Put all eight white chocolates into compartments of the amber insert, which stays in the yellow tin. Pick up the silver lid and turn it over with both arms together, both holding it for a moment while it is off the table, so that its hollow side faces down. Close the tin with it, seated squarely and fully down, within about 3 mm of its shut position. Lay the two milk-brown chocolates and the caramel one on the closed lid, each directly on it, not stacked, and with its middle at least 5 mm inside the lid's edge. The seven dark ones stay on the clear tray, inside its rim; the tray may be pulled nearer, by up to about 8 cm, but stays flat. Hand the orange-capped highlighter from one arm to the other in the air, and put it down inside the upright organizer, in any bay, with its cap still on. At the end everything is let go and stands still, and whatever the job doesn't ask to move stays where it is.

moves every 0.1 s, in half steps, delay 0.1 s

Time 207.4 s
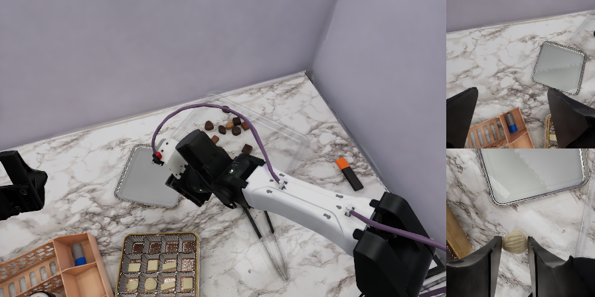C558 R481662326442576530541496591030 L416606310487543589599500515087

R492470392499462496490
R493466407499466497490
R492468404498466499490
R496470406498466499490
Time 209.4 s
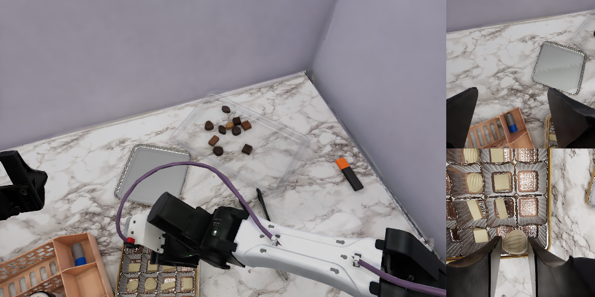C558 R476666289442582504503497600030 L416606310487543589599500515087

R508502475495488496490
R510500476495488496490
R508498477495490496490
R508498477495490496490
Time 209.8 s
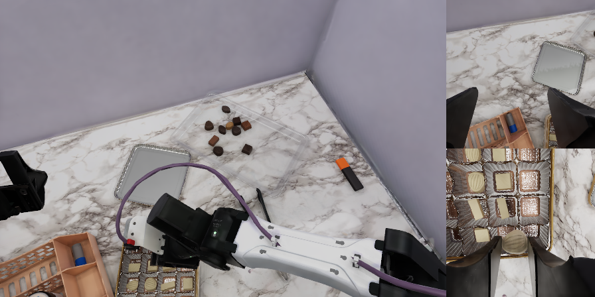C558 R476666289443582504502497600030 L416606310487543589599500515087

R507498479495490496490
R505496485496492499490
R503496492
R500492500
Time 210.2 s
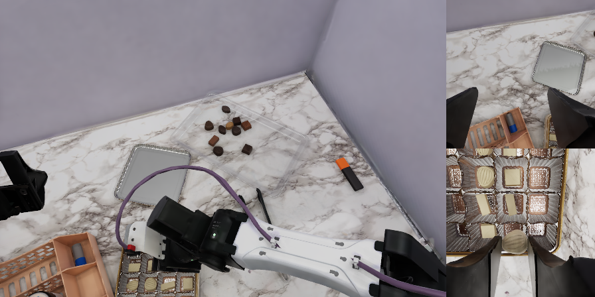C558 R477667286444583499498500600030 L416606310487543589599500515087

R499492502
R499492504
R499492504
R499492504
R497492503
R499492504
R499492504
R497494503
R497492503
R497494503
R497494503
R497494503
R499494504
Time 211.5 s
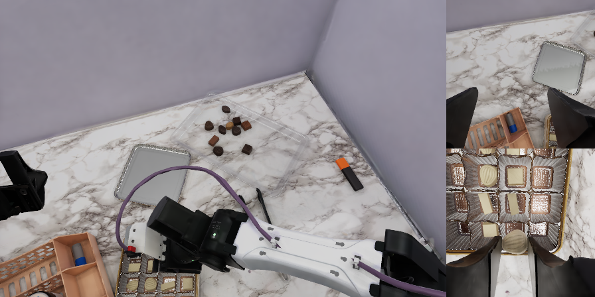C558 R477667286445583498497500600030 L416606310487543589599500515087

R499496504
R497498503
hold
hold
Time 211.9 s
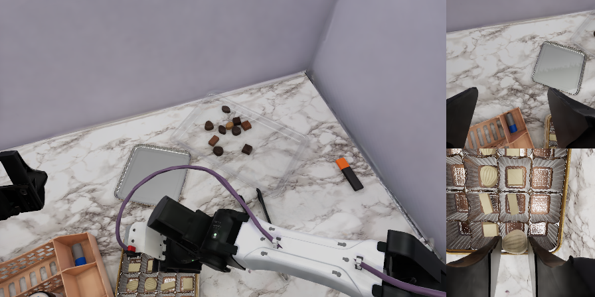C558 R477666286444583498497500600030 L416606310487543589599500515087

hold
R498514499501500496490
R499524497500500494490
R499526497500500494490
R499534497498498493490
R499540496497498491490
R501542496497498491490
R504548495496498488490
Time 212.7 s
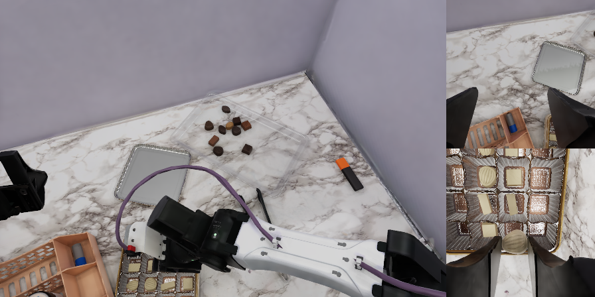C558 R477666286444583499497499600030 L416606310487543589599500515087

R504552495496498488490
R504550495496498488490
R506550496496498488490
R509550497494498485490
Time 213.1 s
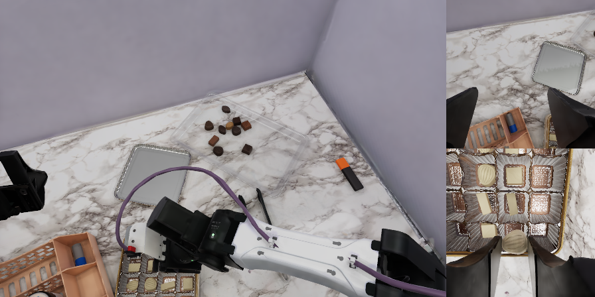C558 R477668286445584498497500600030 L416606310487543589599500515087

R509546497496498488490
R508544496496498488490
R508538496496498488490
R508538496495498490490
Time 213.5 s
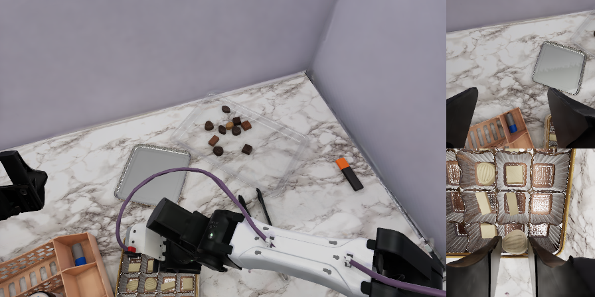C558 R478669286446584498497500600030 L416606310487543589599500515087

R508538496495498490490
R508538496497498491490
R506534494497498491490
R506522496498498493490
R504508499
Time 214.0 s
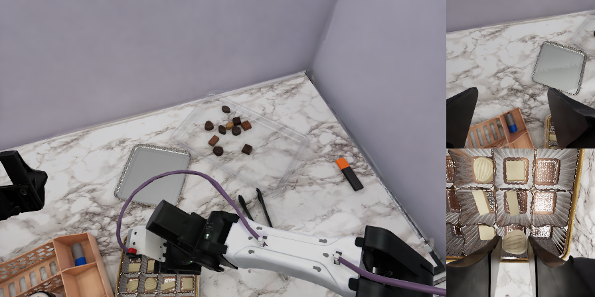C558 R478673286449586497497502600030 L416606310487543589599500515087

hold
hold
hold
hold
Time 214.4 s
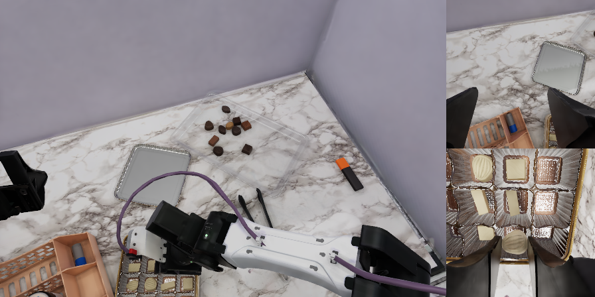C558 R478674285450587496496502600030 L416606310487543589599500515087

hold
hold
hold
R498496499
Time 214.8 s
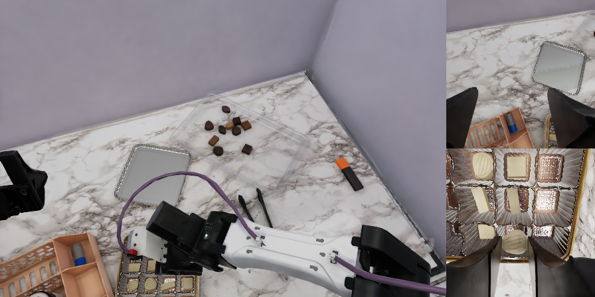C558 R479674285451587496496502600030 L416606310487543589599500515087

R498496499
R497496501499500502514 L500500500500500500460
R497496501499500502505 L502500501500500500460
R497496501 L502500501500500500460
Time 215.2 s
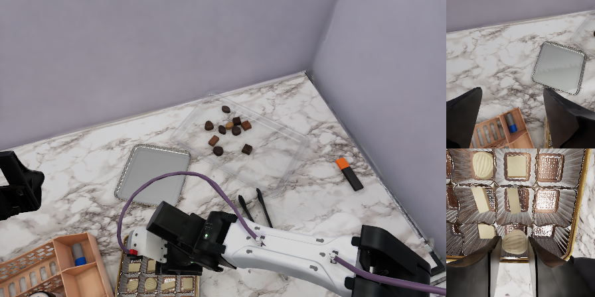C558 R479674285451587496496502600035 L416606310487543589599500515063

R496496499499500502495 L500500500500500500475
R496496499 L498500499500500500480
R496496499 L498500499500500500491
R496496499
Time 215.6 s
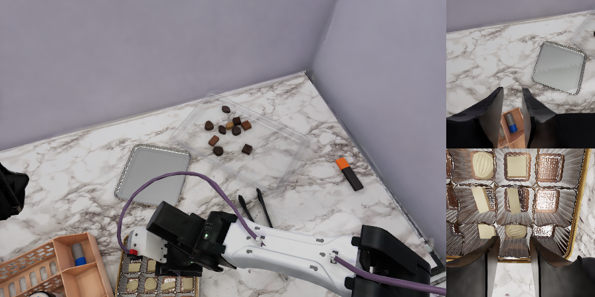C558 R479674285451587496496502600035 L416606310487543589599500515025

R497496501
R497498501
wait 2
R498470499504500508500
R498444499506500513500
R500416500508500520500
R501390503508502526500
R503384511503504528500
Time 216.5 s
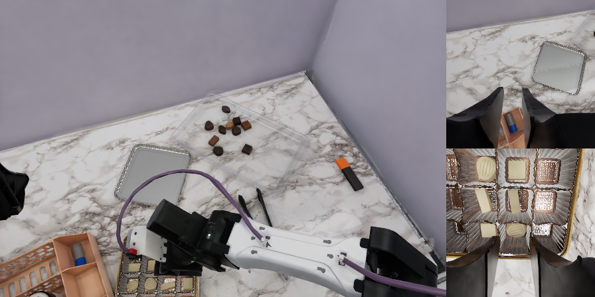C558 R478669285447585497496501600035 L416606310487543589599500515025

R505396516497508528500
R506432534482514523500
R506458552468520521500
R502474562460524520500 L506522521496502501500
